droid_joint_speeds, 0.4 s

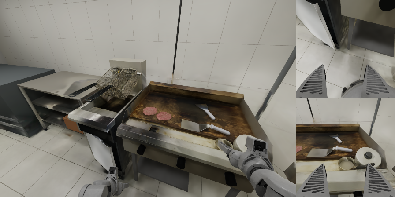R joints -98 -32 16 -153 59 -32 -55, 428 -387 143, 80 -34 -50, -39 -92 0, 119. L joints 68 -1 1 -101 1 55 0, 428 218 -224, 47 -1 -88, -1 -100 0, 119. Base. Camera 47 25 637, 86 1 -50, 1 -100 0

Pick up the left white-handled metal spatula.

[0.00, 0.00, 0.00, 0.00, 0.00, 0.00, 0.00, 0.01, 0.00, 0.00, 0.00, 0.00, 0.00, 0.00, 0.00, 0.01, 0.044, -0.016, 0.098]
